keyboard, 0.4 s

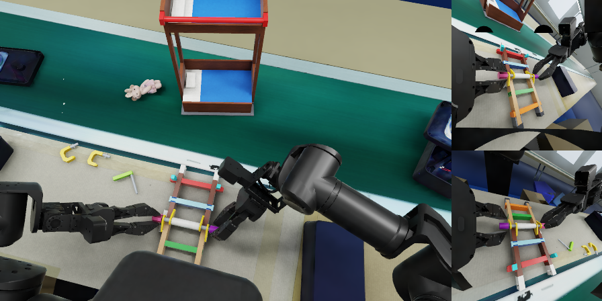R -21 839 128, -58 73 -36, 17 54 82, 37. L -197 838 157, 76 62 17, -16 44 -88, 22. Camera 881, 0 92 39, 100 0 0

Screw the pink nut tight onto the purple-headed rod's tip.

R> a1 f4 s3 i24 l5 L> x22
